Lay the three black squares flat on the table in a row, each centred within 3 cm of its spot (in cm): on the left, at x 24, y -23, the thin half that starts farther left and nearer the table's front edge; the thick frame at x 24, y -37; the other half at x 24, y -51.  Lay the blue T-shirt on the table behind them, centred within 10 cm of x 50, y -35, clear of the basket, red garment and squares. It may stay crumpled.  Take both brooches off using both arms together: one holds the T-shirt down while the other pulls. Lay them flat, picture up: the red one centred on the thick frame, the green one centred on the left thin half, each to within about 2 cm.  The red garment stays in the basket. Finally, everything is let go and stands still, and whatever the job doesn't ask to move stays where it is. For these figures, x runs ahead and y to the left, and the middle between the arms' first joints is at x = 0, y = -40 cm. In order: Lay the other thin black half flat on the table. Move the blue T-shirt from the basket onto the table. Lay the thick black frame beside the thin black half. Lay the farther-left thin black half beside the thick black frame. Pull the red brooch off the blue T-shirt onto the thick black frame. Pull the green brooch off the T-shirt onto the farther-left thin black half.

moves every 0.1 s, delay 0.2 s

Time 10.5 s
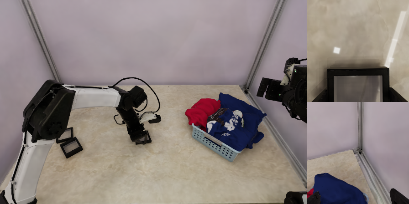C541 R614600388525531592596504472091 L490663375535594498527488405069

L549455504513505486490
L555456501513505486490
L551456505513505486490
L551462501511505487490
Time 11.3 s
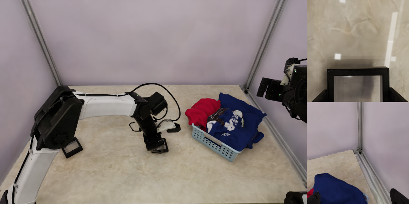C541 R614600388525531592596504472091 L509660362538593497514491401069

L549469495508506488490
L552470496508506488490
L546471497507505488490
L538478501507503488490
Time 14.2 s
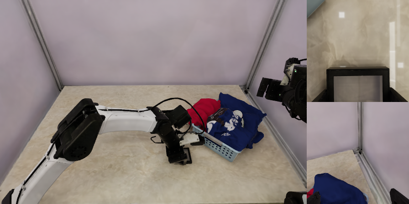C541 R614600388525531592596504472091 L530664355546589499503498400069

R500500500500500500487 L501499500500500500519
L498499501
L498499501
L498499501
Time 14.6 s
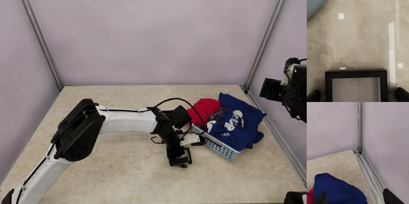C541 R614600388525531592596504472073 L531664354547588499502497400091

R496503499498496499500 L496484502
R492505498495492498500 L494470502
R488508497493489497500 L493455502
R489507497493489497500 L494453503
R486507496491486496500 L490446507501493497500
R484507495490483495500 L484440510501487495500
R481507494488480495500 L475440512501480495500
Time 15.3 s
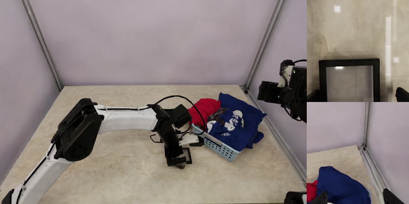C541 R610603387516537591598501482073 L527663352540592494503493400091

R478509493487477494500 L467439515501474494500
R477512493486476494500 L461444519502470494500
R476515493485475494500 L460452521502469494500
R476518492484475494500 L460459522502468494500
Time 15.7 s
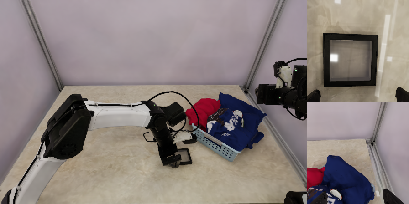C541 R605605386502546589600495500073 L516658351536593496521488403091

R475518491484475494500 L462461523503468494500
R475517491485475494500 L462462523503468494500
R475516490485475494500 L463461523504468494500
R475516489485475495500 L462462522504469494500
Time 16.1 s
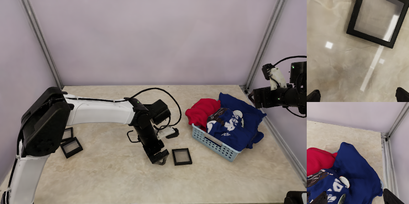C541 R599609384487558580597491523073 L500657351530595500548485414091

R475516488485475495500 L461464522504469494500
R475516488485474495500 L459466521504469495500
R474516487484474495500 L458467521504468495500
R472516486484473495500 L458469520504469496500
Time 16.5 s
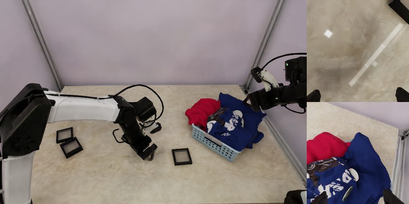C541 R594613383475569568590490543073 L486655353526596504571484431091

R471516484484473496500 L456471518503469497500
R471516483484473496500 L454472517502469498500
R472516482484474496500 L452474515502469499500
R472516482483474496500 L451475514502469500500
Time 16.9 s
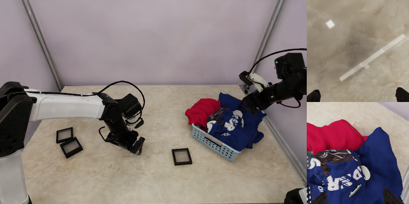C541 R588617382466579551577492563073 L473654355522597507587484454091

R473516481483474496500 L451476513502470500500
R480511483487480498500 L451477512502470500500
R487507484491487500500 L449478512501470501500
R493502485494492501500 L449479511501470502500
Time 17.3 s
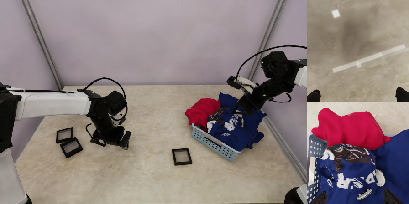C541 R582622381462587533562497579073 L459653356516598507597485481091

R494499488496495502500 L449480511501470502500
R494498490497496502500 L448481509501471503500
R494498492497496502500 L447482508501471503500
R495498493498497502500 L447482508501471503500
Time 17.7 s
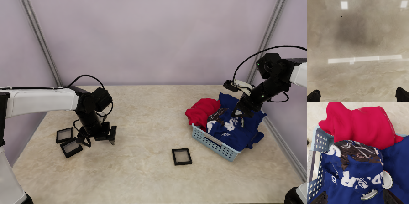C541 R581623379462588528558499581073 L444652357511599505599489510091

R495498496498498502500 L447482507501471504500
R497500497 L450482506501473504500
R498500499 L456482505502476504500
L463482505503480504500
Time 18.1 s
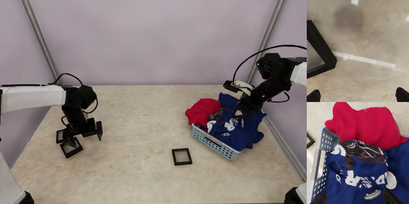C541 R580622377459588526556502583073 L430652359506600501592494538091

L474482505505487503500
L478482506505489503500
L480482507505490503500
L479482508505490503500
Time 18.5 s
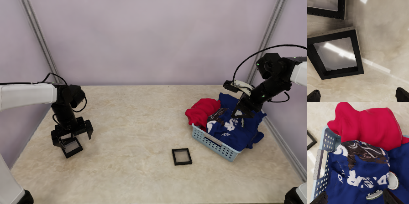C541 R580622377459588525556503583073 L422652358504600498586498552091

L480482509506490503500
L482482510506491503500
L483482511507492503500
L483482511507493503500
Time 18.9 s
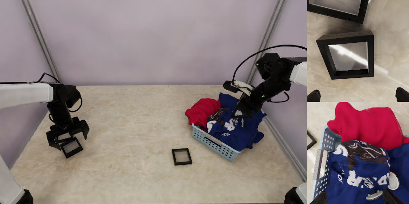C541 R580622377459588525556503583073 L418652357503600496581500558091

L483482512507493503500
L486482512507494503500
L489482512507496503500
L492482512507497503500
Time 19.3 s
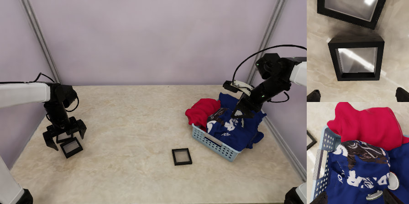C541 R580622377459588525556503583073 L415652357503600495578501562091

L492483512507497502500
L492483511507497502500
L493484511507498502500
L494485510507498502500
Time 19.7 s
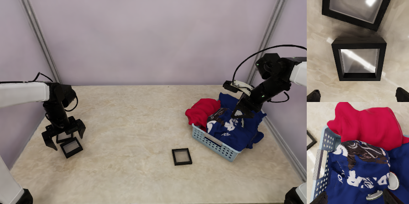C541 R580622377459588525556503583073 L415651358502600495577501563091

L496487507506499502500
L497490504504499501500
L499492503503500500500
L500496502
